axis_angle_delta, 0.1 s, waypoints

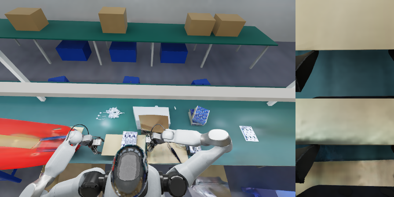R 320 -55 68, 3 59 -81, 100 -2 3, 98. L 292 312 73, 3 -50 -86, -100 -1 -3, 98. Camera -77 -52 1220, 63 -1 -77, 1 -100 2

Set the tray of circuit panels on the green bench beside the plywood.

right position: -0.2 3.2 -2.2; rotation: 0.99 -0.13 -0.06 2.0
left position: -0.2 1.1 -3.5; rotation: -0.55 0.17 -0.82 2.4
